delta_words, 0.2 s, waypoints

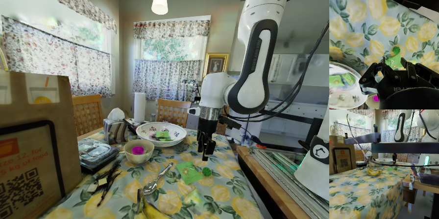R 188 287 454, -1 100 -1, 1 -1 -100, 60. Camera 370, 2 21 98, 100 -8 0

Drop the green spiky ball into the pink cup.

R right 17 down 4 near 17 tipaway 1 close 1
